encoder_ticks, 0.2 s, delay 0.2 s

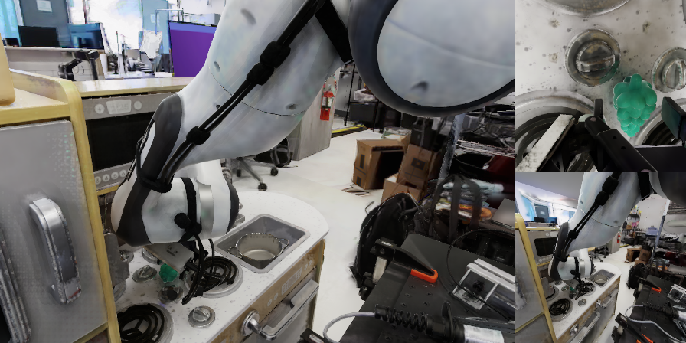R joints 30 75 -24 -80 56 164 47, 736 79 32, 33 -1 -94, 90 29 31, 60. Camera 231 396 492, 60 -71 -36, -75 -66 4
2386,2903,1777,1141,2683,3912,2588,60

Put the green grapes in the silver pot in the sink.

2371,2929,1784,1180,2683,3914,2588,60
